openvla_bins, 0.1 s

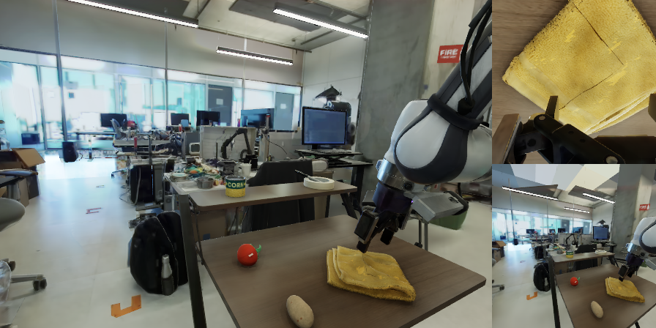R 306 200 576, -15 93 34, -87 4 -49, 89. Camera 361, 4 -98 -17

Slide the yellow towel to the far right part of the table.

127 136 132 128 128 128 254
